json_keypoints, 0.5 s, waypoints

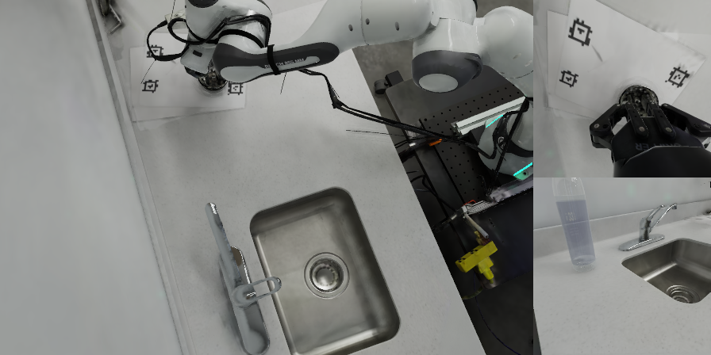R 658 -451 24, 5 -4 -100, -100 -1 -5, 28. Camera 762 191 1193, -11 -27 -96, -93 38 0
{"arm": {"points": [651.5, -445.9, 144.1, 682.0, -450.7, 25.7, 633.8, -451.0, 23.1]}}

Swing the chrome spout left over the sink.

{"arm": {"points": [656.2, -429.5, 224.5, 687.3, -433.8, 106.1, 639.0, -434.4, 103.4]}}
